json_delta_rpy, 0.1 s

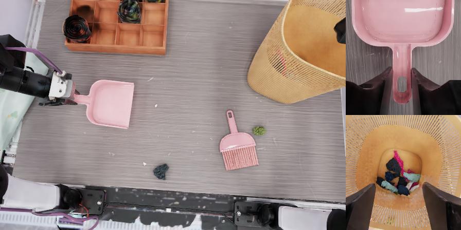R 438 -350 353, 79 -8 -61, -11 -99 0, 66. L 306 296 121, -2 -69 -72, -100 3 0, 25. Camera 161 -1 751, 18 1 -98, 7 -100 0

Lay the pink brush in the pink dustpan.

{"right": {"position": {"x": -14.3, "y": 5.2, "z": -2.0}, "rotation": {"roll": 0.0, "pitch": 0.4, "yaw": -0.1}}, "left": {"grip": 0.00}}
